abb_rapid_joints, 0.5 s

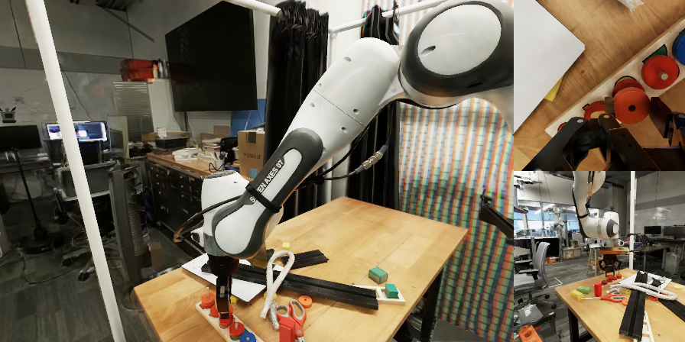R joints 3 29 15 -117 -10 145 -25, 569 192 53, 0 0 -100, -77 64 0, 36. Camera 127 479 530, 72 -65 -24, -68 -73 -3
MoveAbsJ [3.2,29.0,15.2,-116.6,-10.1,144.9,-25.2], vmax, fine, tool0;
g_MoveTo 35.7;

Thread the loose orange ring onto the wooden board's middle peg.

MoveAbsJ [3.6,30.4,14.7,-116.5,-10.7,146.2,-24.9], vmax, fine, tool0;
g_MoveTo 0.4;
